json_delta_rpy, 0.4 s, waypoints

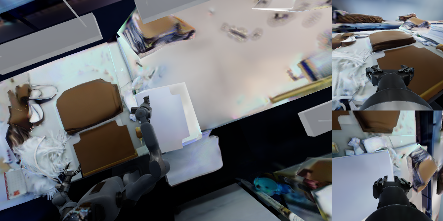R 662 -511 313, 50 -19 -84, 83 -17 53, 28. L 301 315 111, 77 -26 -58, -30 -95 4, 103. Camera 403 -595 1596, 9 -2 -100, -27 -96 0

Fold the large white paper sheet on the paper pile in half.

{"right": {"position": {"x": 26.8, "y": -27.3, "z": -4.5}, "rotation": {"roll": -8.6, "pitch": 3.6, "yaw": 2.1}}}
